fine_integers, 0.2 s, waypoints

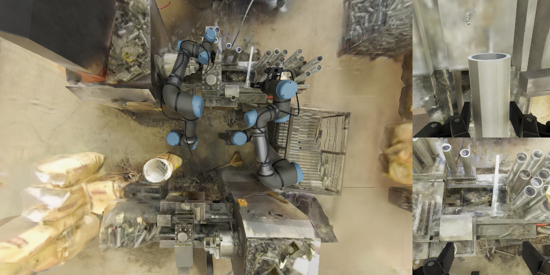R 372 -351 1329, 46 -3 -89, -2 -100 2, 87. L 640 59 1041, -13 26 -96, -99 2 14, 53. Camera 51 10 2105, -4 -1 -100, 0 -100 1
37166,-35059,132939,30268,-234,7372,8723,63976,5902,104089,-21042,21803,4296,5296

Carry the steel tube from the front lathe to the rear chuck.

37167,-35059,132943,30268,-234,7373,8726,63974,7102,104289,-21028,21805,4233,4983
